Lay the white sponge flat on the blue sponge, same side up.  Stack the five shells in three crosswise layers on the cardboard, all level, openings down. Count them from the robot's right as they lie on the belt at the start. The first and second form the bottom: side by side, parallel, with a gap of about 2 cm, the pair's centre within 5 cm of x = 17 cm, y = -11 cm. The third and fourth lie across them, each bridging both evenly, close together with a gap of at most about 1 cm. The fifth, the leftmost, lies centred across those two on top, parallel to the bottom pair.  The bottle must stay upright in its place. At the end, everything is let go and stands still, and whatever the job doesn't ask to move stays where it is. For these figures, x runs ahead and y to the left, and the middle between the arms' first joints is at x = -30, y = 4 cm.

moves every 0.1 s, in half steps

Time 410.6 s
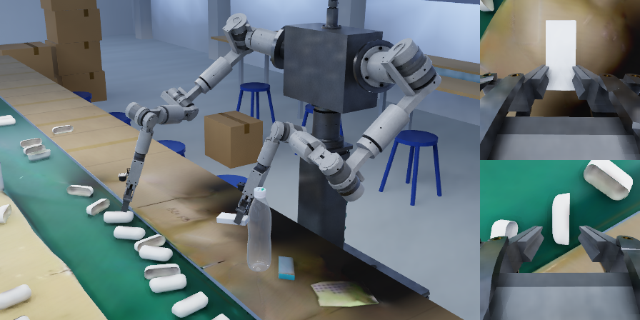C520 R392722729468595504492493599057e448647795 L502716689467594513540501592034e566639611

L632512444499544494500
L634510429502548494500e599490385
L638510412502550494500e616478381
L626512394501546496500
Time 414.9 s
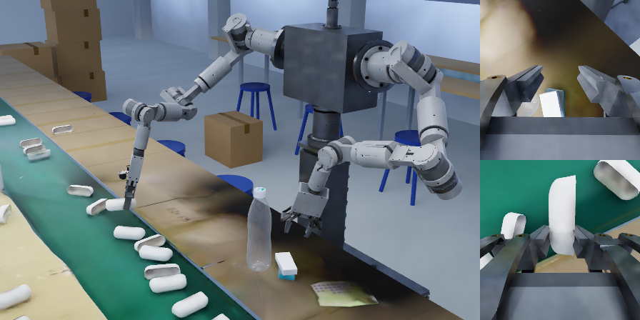C520 R394720726473596497485499599031e447647797 L544711657483588544597522493054e611617566

R561480466473464479500 L418472611499520523500
R566480462468462479500 L394470600498522525500e410562562
R568480464468460479500 L378468589497524527500e404548568
R568478464466460482500 L367468565498520525500
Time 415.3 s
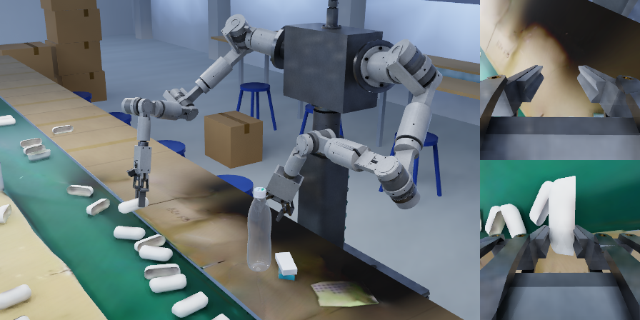C520 R410715718496595468455527585031e447652809 L519705680474584547588541476054e590628579

R568478464463462483500 L362470540496520524500
R568478464461464486500 L362470523497518522500
R569476462460464488500 L367472519496516521500
R569478462460466488500 L369474516496514521500e432484544
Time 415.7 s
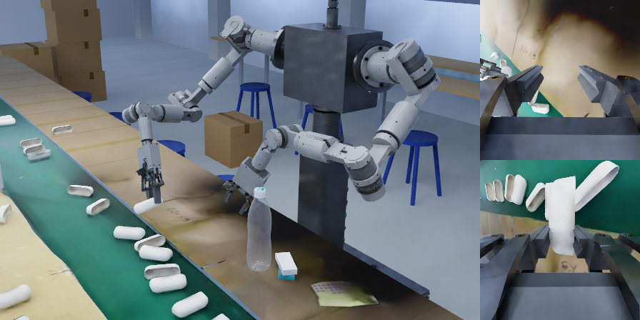C520 R425709709517581444437553557031e451656818 L490699684466581548576553463054e572625587

R566476462459466489500 L371472520496516521500e434486548
R567476465457468493500 L371472517497514519500
R569476462455470492500 L368472517496514521500
R561480466460476492500 L375474517494514520500
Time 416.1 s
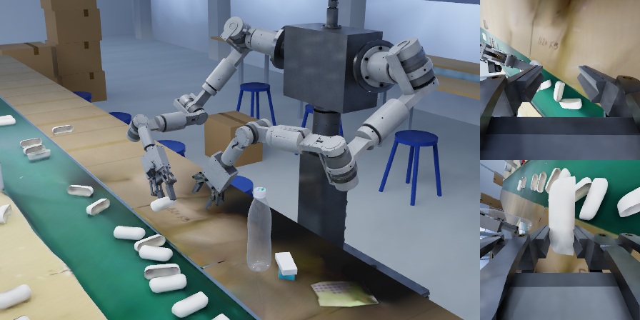C520 R437705703535562430430567525031e456659820 L466695686460578549564562454054e560621596

R551482471466482494500 L384474519495514518500
R531486482478490497500 L413480514497510512500
R517492490488496497500 L443486510497504508500
R508498496 L471492507
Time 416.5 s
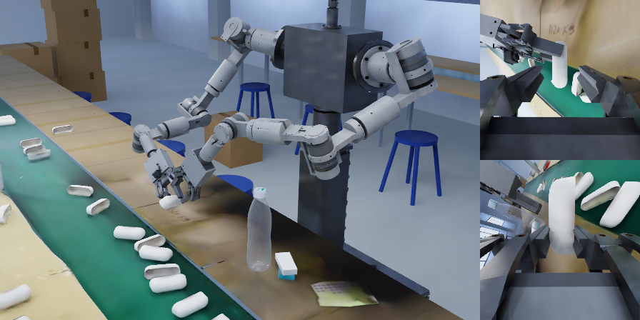C520 R445702699543548424431572506031e460661819 L447691688456575549553566447054e550617606

L489498502
hold
hold
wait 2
L499504502
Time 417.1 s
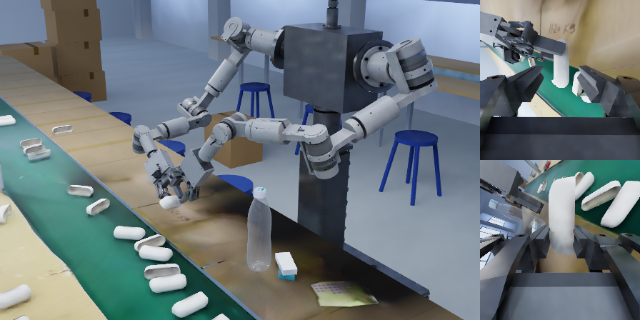C520 R445703698544547423431572506031e460661819 L446691689456575549553566447054e550617608

L498506506
L491520513501502498500
L486532522
L483534525499500497495
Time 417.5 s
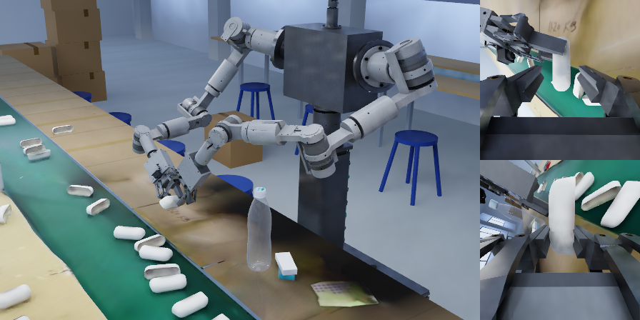C520 R445703698544547423431572506031e460661819 L443695691456575549553566446054e548618613

L482536527499502497495
L488524518501500498491
L494512513503498499491
L497504505500500500491
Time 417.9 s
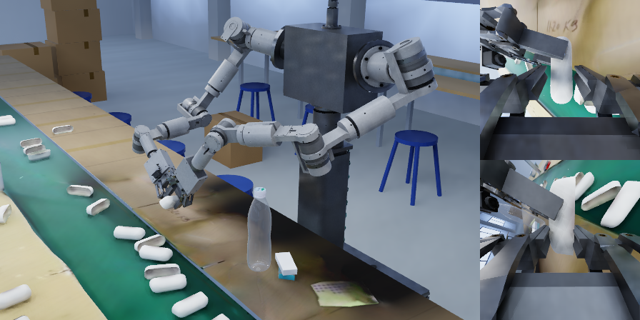C520 R445703698544547423431572506031e460661819 L441700695457576550553565446041e546619619

L498502499500500500491
L500500500500500500491
L500502500500500500491
L500500500500500500491
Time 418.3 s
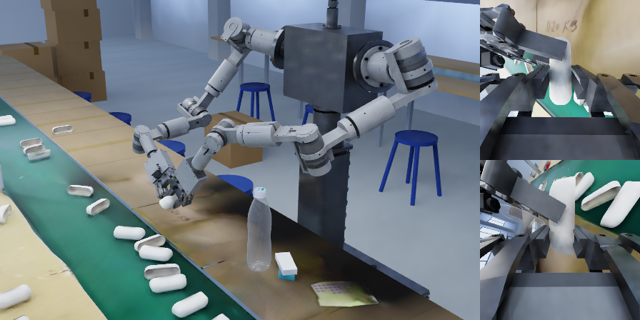C520 R445703698543547423431572506031e460661819 L441700695457576550553565446032e546619619

L500500500500500500491
R500500500500500500526 L500500500500500500491
R500500500502500501526 L500500500500500500495
R496494507500500500519 L500500500500500500495
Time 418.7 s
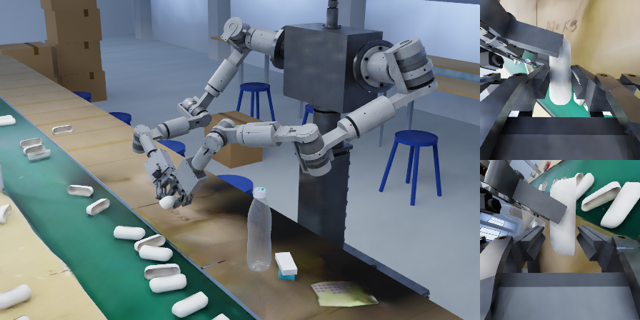C520 R445702698543547423431572506054e459661819 L441700695457576550553565446030e546619619

R490490515 L500500500500500500495
R479476539 L500500500500500500506
R466462561
R462466561503502502500 L502506501503494495500
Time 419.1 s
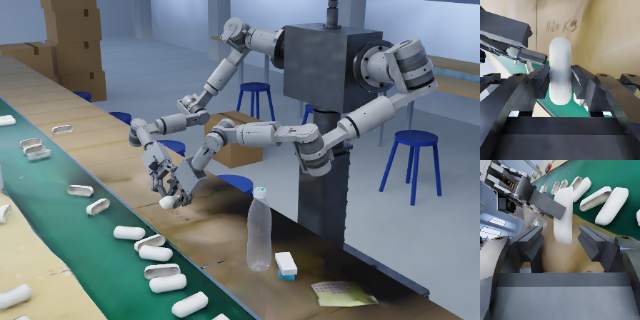C520 R441697706544547423431573505056e458660824 L441700695457576550553565446030e546619619

R467474550506502502500 L503512502505488489500
R472496520515510503500 L511530505511470476500
R475514498526520505500 L518544509517454463500
R473526487533528508500 L521556512520444456500
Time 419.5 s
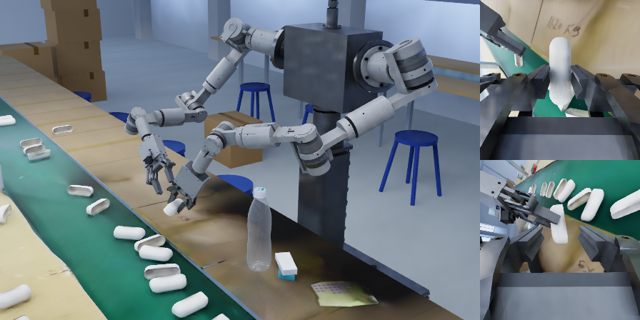C520 R433697711534559427432569524056e455659828 L443707696461579547579555473030e545621624

R469532482537532510500 L522560514522436452500
R467532478537534513500 L523560516520434453500
R467532478537536513500 L523560516518434455500
R467532478534538513500 L520546513513450466500
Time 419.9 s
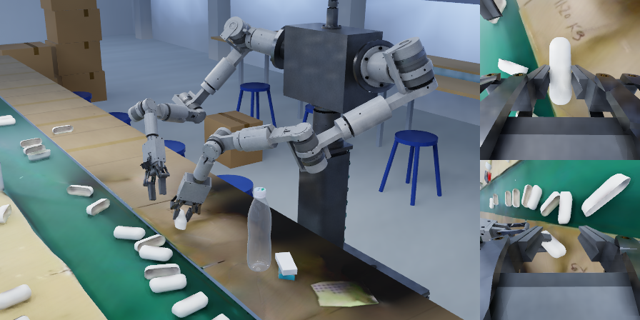C520 R426704707510579440440553560056e454658820 L448719698467585541594525522030e544623634

R467532478533540515500 L515534510510462475500
R467530478532540517500 L508518506504480486500
R467528478529540517500 L502508504501494496500
R467528478527540521500
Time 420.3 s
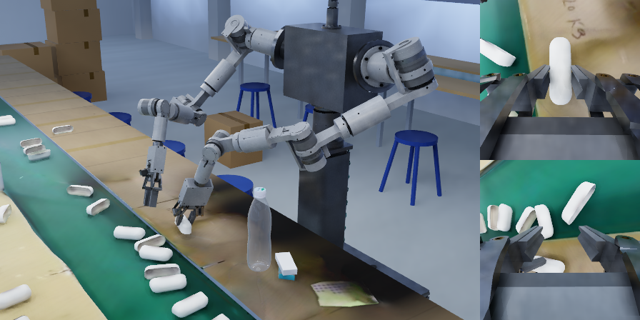C520 R420710703488590458456533584056e455656806 L450723699470587540592516536030e543624639

R468528476527542521500
R470528477524542521500
R468524476522542524500
R470524477519540525500
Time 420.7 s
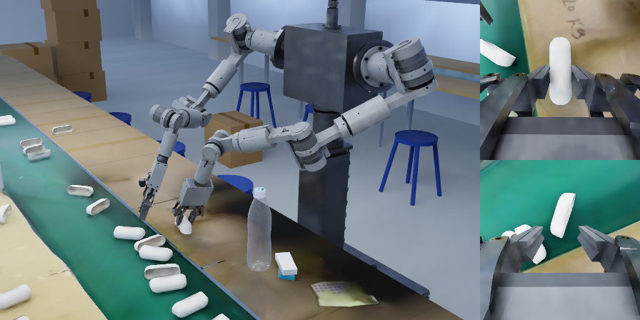C520 R412718699461591487487509599056e462650784 L450723700470587540592516536030e543624639

R472520477518536524500
R481514482512524518500
R487504484507514514500
R494498491503508507500
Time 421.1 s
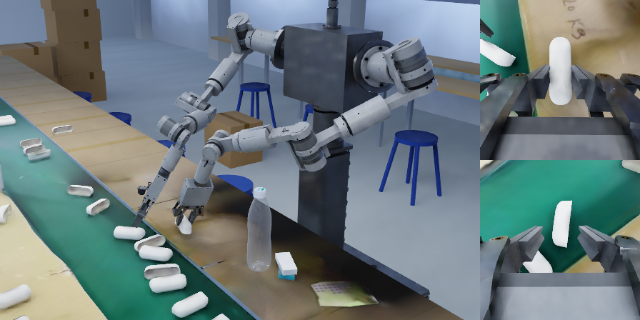C520 R409721696450587501503500600056e468642769 L450723700470587540592516536030e543624639

R498498496
Le495490497
Le495490497
hold
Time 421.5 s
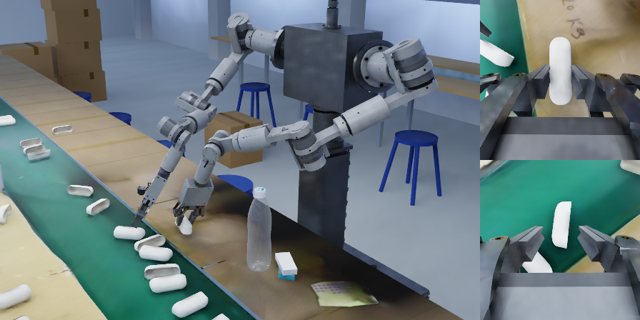C520 R408721696450586502504500600056e468641768 L450724700470587539592516536030e543623639

hold
hold
hold
hold
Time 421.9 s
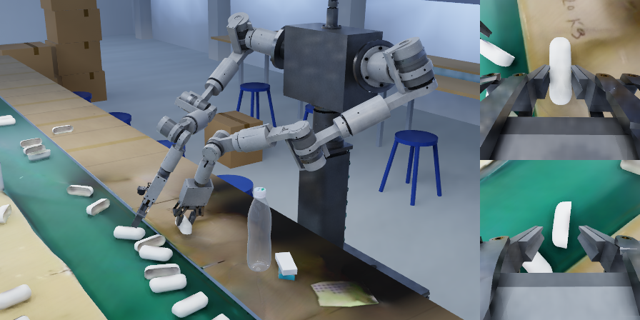C520 R408721696450586502504500600056e468641768 L450724700470587539592516536030e543623639

hold
hold
R500504500 L503502499501500498500
R498510499 L501502498504502498500
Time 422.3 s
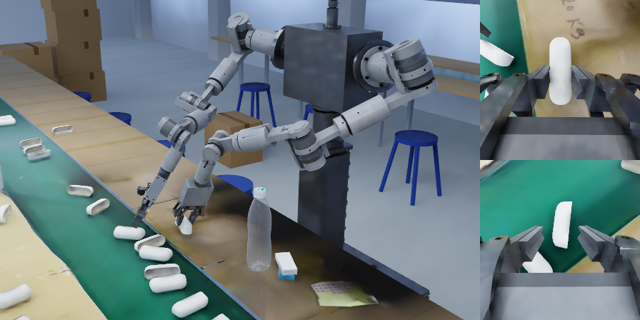C520 R408722696450586502504500600056e468641768 L450724699470587540592515536030e543623639

R493528500499498502500 L501508498505502496500
R490544501 L503512499505502496500
R489552502500500500495 L502514504
R487550501500500500495 L502516504
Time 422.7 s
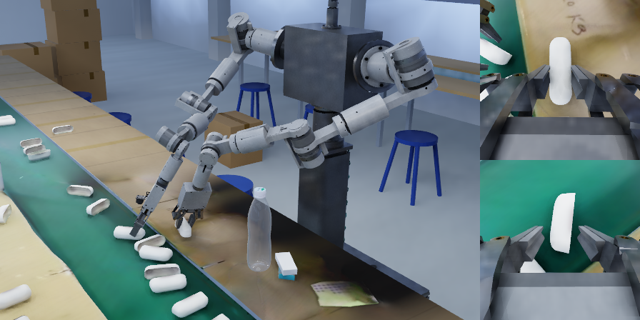C520 R406731696449586501503501600053e469641767 L450726699472586542593513535030e543623644

R491532499500498500491 L502510504
R496516499500498500491 L502506501
R498506499500500500491 L502502501501500498516
R500502500500500500491 L502502501501500498516
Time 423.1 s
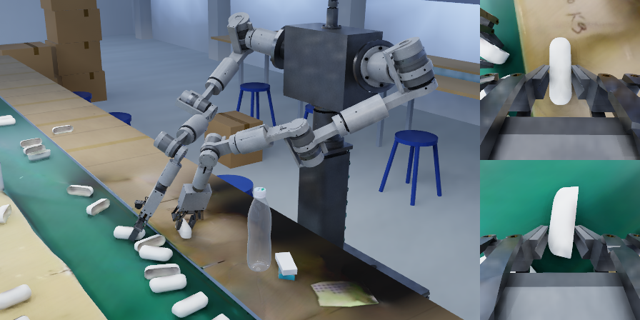C520 R405734696449586501503501600039e469640766 L450727699472586542593513536038e542623645

R500500500500500500491 L502492501503502499513
R502500501500500500491 L502484501
R500498500500500500491 L501464496e492478447
R500500500500500500491 L501446496e489466435
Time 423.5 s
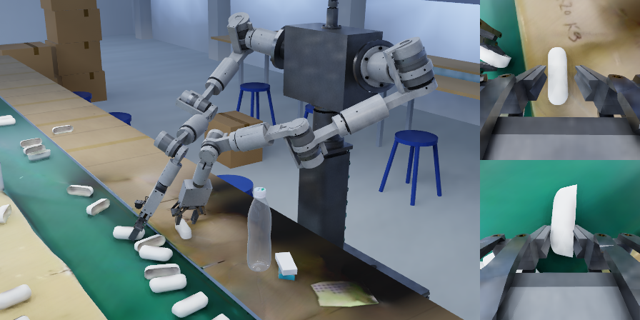C520 R405734695449586500502501600030e469640766 L451723700473586544593511535045e542621641

R500480500500500500491 L497446483498512511500
R500460500500500500491 L497450479496524517500
R503442499500500500495 L499446458493542532511
R502430501498498499495 L501438448493558543511
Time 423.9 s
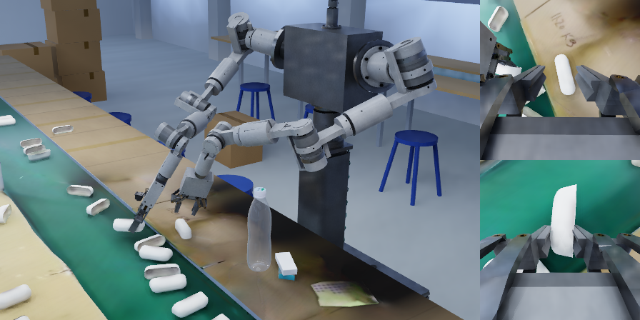C520 R406724695449586500502501600029e467642769 L451710695469582548595530510050e544617622

R513450499494488494495 L499432437490562551508
R524474500491482489506e497542551 L501430438488564554500
R538484501485472483500e499554574 L500434442487558552500
R545482497477464480500 L498440446489548548500e543516442
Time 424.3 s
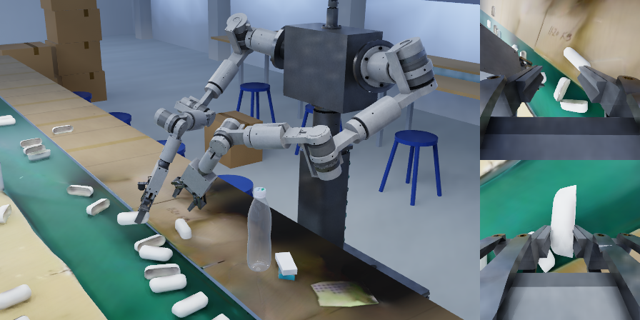C520 R412717693459590483484511598029e466650780 L451695683462573556570563465055e552617604

R548484501475460481500 L498460463492532533500e532518466
R550484500473458482500 L500482478496518517500
R552482498472460484500 L499492487497508508500
R550480497471460485500 L498498496
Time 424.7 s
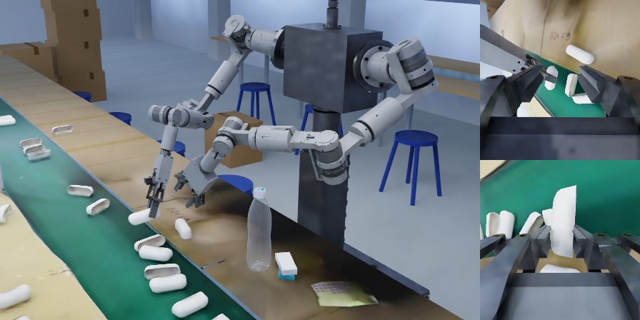C520 R423713692480587456457533584029e463658800 L452691680461570559557569455055e556619600

R551480496470460487500
R550478497470462487500
R552478498467462488500
R550478497465462491500
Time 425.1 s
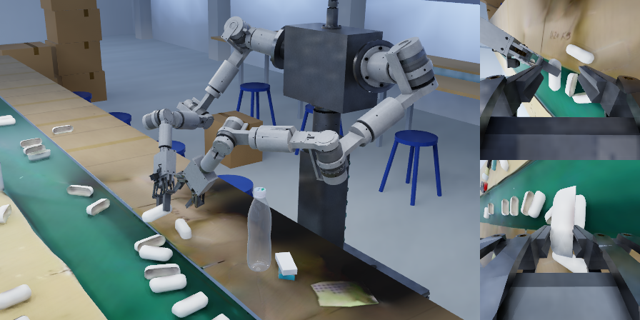C520 R433709691501577436440552561029e462661813 L451691680460570559557569455055e556619600

R551478496464464493500
R551476496462466492500
R550478497462468492500
R548478496462470492500
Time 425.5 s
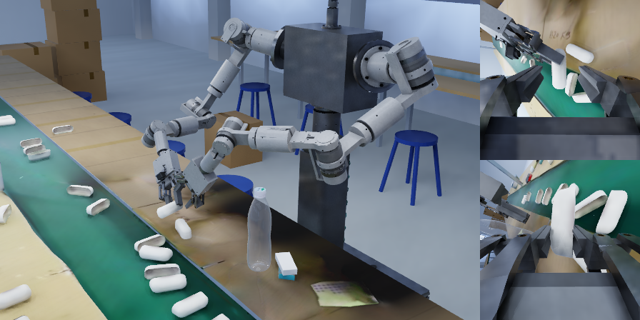C520 R445704690526553420429567521029e464664822 L451691679460571559557569455055e556619600

R538480497470478494500
R531484497477486494500
R518492498488492497500
R507496500
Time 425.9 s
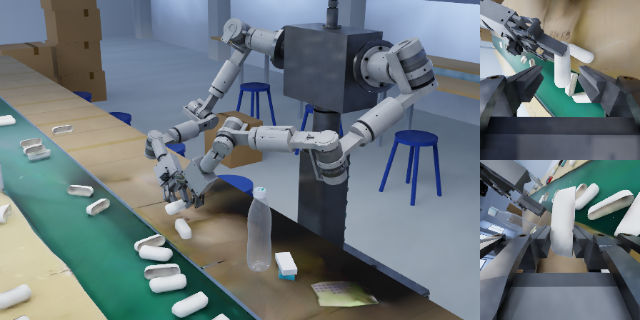C520 R450702690535542416430571506029e467664822 L451691679460571559557569455055e556619600

hold
hold
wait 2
L501504503503500507500
L499510504505500511500
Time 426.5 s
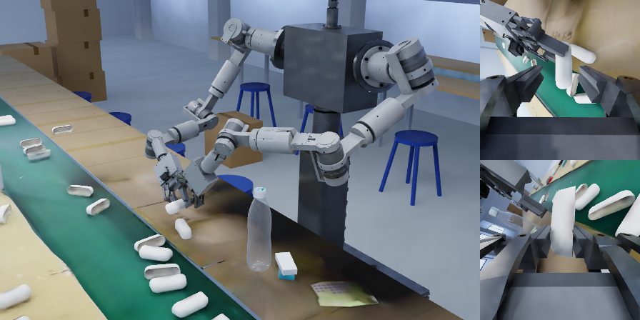C520 R450701690536542416430571505029e467664822 L451691680459568560554572456055e557621600

L497528512506498516500
L490540522508498524500
L487542527504498515495
L483536529502498504495
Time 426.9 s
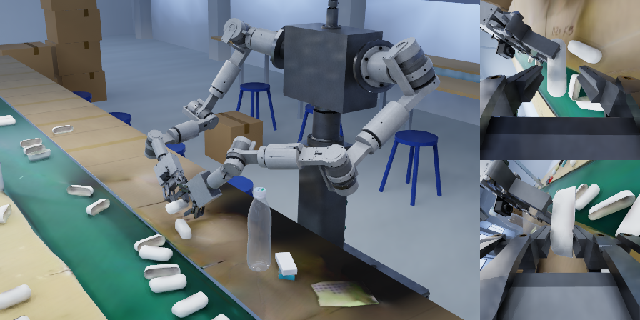C520 R450701690536542416430571505029e467664822 L449699684450561561546579459052e562629602

L483516522502500501491
L491508513503500499491
L497504505500500500491
L499502502500500500491
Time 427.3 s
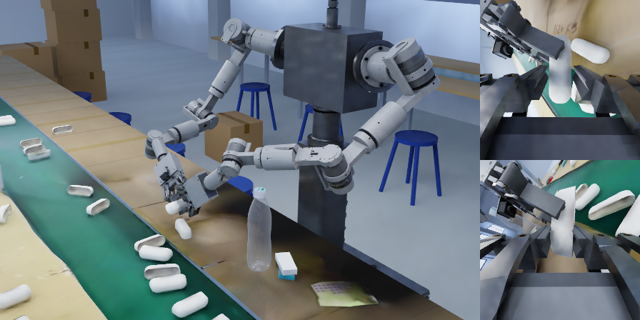C520 R450701690536542416430571505029e467664822 L447701686450560562546579460039e560630606

L500500500500500500491
L500500500500500500491
L501500498500500500491
L500500500500500500491
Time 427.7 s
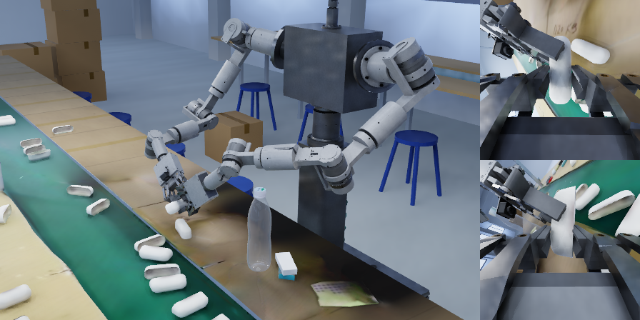C520 R450701690536542416430571505029e467664822 L447701686450560562545579459031e560630606

R500502500498498499528 L500500500500500500491
R500502500498500499528 L500500500500500500495
R498498503500500500521 L500500500500500500495
R496494507 L500500500500500500495
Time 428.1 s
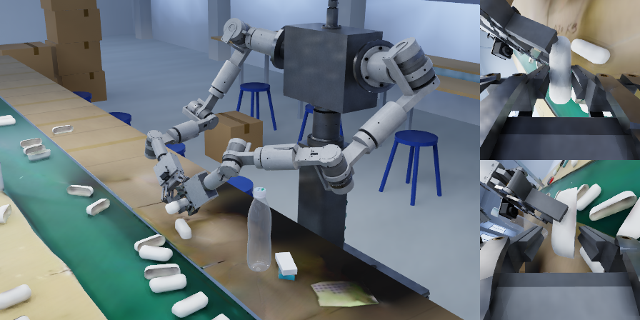C520 R450701690536541416430571504056e466664822 L447701686450560562545579459030e560630606

R489488524 L500500500500500500506
R482480541
R475474558 L504504505503496492500
R472470568 L507508507504490483500
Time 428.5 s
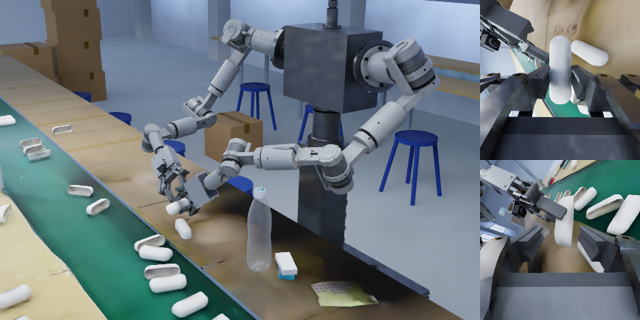C520 R446696699536541416430571504056e464664828 L448702687451562562550578463030e559630607

R472470568 L518520519509478465500
R474472560 L525528531513466448500
R479488534503502502500 L531536540512458438500
R484502516508504503500 L536538543512450431500e459486557
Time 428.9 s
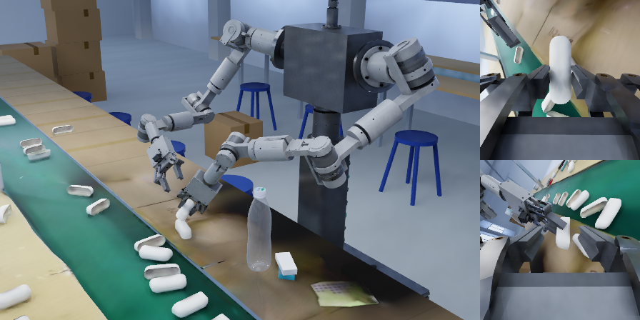C520 R441691709535543417429571507056e462662836 L454708694462574556585551490030e553625612

R484520492517508507500 L536540543509446433500e463490566
R481534471527512511500 L536542546505444436500
R476544460533516515500 L531546540501450445500
R473550458539518517500 L525550534498458456500
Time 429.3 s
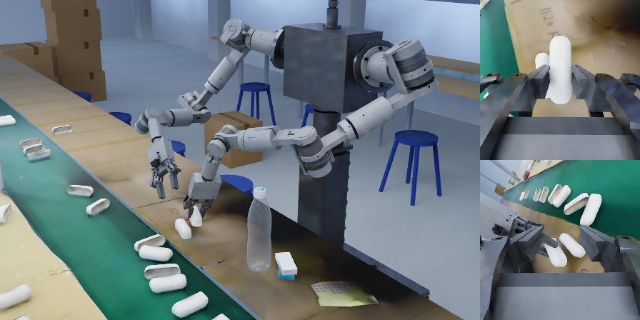C520 R436700704522563425427561530056e458660830 L461718702478586546595509530030e546623627

R472550455541518518500 L516542523498474474500
R472548455538518518500 L508530513499488490500
R472550455538518518500 L504518505
R474552453538518518500 L502508501
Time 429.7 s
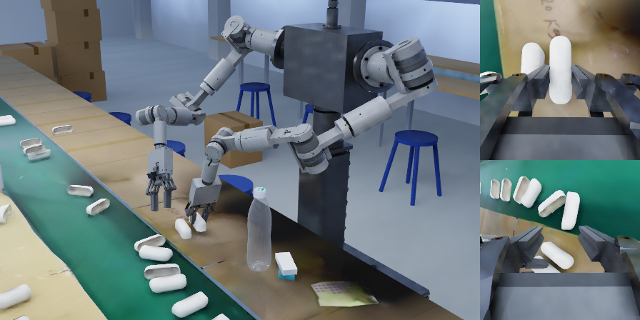C520 R431709696505582443427542554056e454657814 L462723703481588544592501538030e544624634

R475546454535518519500
R477546458535518519500
R485534466529514515500
R490524472519510511500
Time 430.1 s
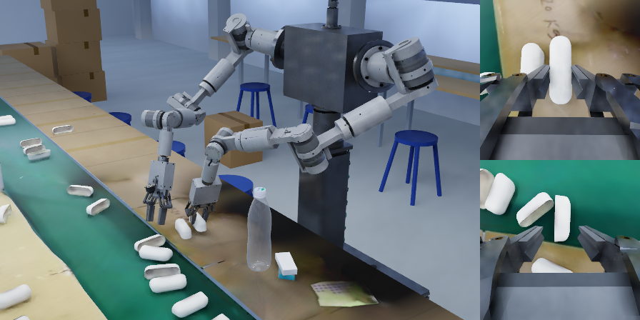C520 R426719687486593466433517572056e456650790 L462723704481588544592501538030e544624635

R494514487511506505500
R501506496
R503504499
R501504503
